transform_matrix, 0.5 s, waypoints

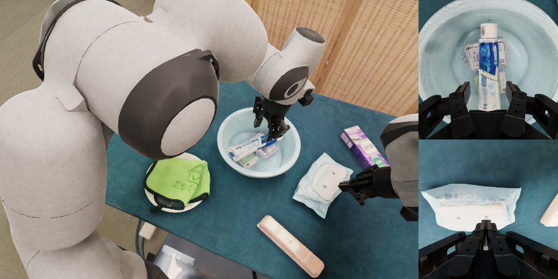R 446 -211 116, 12 48 -87, -96 27 1, 1. L 525 53 124, -13 12 -98, -62 -79 -1, 51. Camera 6 -4 823, 50 23 -83, 41 -91 0
right matrix: -0.245 -0.962 0.124 0.446 -0.835 0.274 0.477 -0.211 -0.493 0.013 -0.870 0.116; gripper: 0.001
left matrix: 0.776 -0.616 -0.132 0.525 -0.604 -0.788 0.120 0.053 -0.178 -0.013 -0.984 0.124; gripper: 0.051

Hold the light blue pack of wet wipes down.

right matrix: -0.233 -0.963 0.133 0.413 -0.835 0.268 0.480 -0.239 -0.498 0.001 -0.867 0.093; gripper: 0.000
left matrix: 0.888 -0.444 0.123 0.450 -0.431 -0.895 -0.118 -0.046 0.162 0.052 -0.985 0.181; gripper: 0.000
